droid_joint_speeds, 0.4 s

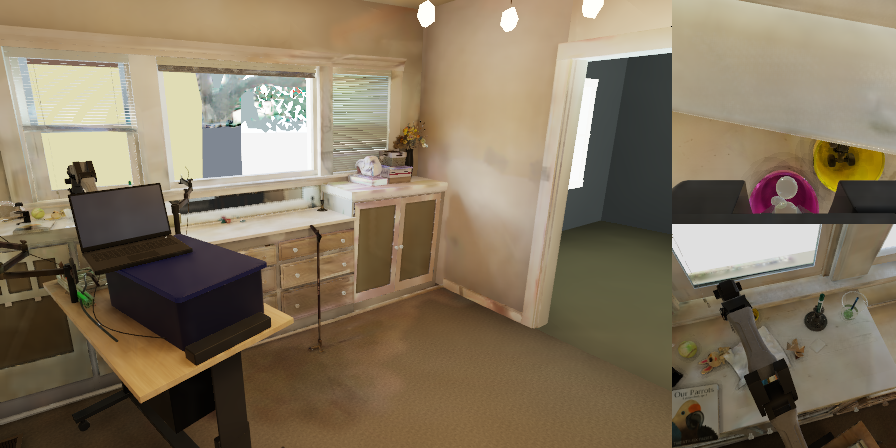R joints -6 147 137 -53 0 0, 561 -58 39, 45 -4 -89, -11 -99 0, 17. Camera -2247 705 617, 64 -72 -27, -75 -67 0

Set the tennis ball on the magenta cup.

[0.00, 0.01, 0.01, -0.02, 0.02, 0.00, 0.63]
